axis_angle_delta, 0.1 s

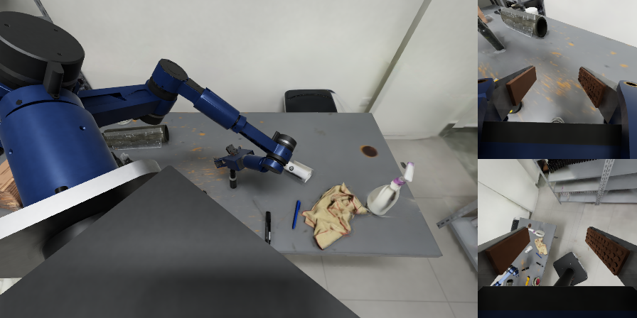R 254 -503 769, 59 2 -81, -51 -76 -39, 75. L 407 478 149, 14 79 -60, 98 -20 -3, 61. Base. Head 40 51. Camera 6 39 871, 47 41 -78, 65 -76 -1

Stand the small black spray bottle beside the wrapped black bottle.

right position: 0.0 0.0 0.0; rotation: 0.67 0.64 0.39 0.1
left position: -0.6 -4.3 -3.6; rotation: -0.05 -0.17 -0.98 3.5; gripper: 6.2
head: -0.1 0.1
